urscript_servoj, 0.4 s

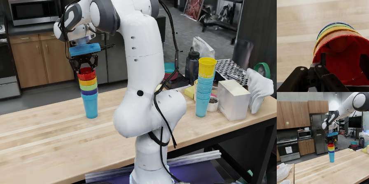R joints 16 12 -1 -110 -4 120 17, 577 138 248, -3 -7 -100, 0 100 -7, 56. Camera -673 245 867, 82 -25 -51, -29 -96 -1
servoj([0.2749, 0.2012, -0.0210, -1.9203, -0.0758, 2.0971, 0.2908])
rq_move(93)

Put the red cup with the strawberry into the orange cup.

servoj([0.2738, 0.1938, -0.0235, -1.9480, -0.0743, 2.1350, 0.2956])
rq_move(25)
